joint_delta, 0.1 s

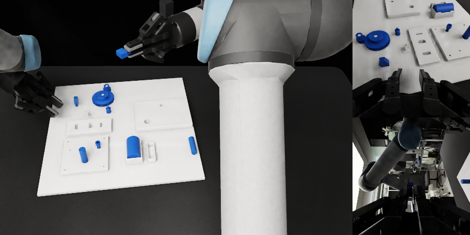R joints -182 -41 56 -15 -38 -90, 563 56 243, -58 82 0, 0 0 -100, 8. L joints -174 -53 94 -115 -132 113, 598 285 44, -13 -69 -71, -98 19 0, 30. Camera -119 4 697, 71 -5 -70, -6 -100 1

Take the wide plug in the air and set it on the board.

R500500500500500500492 L501503499501501504501
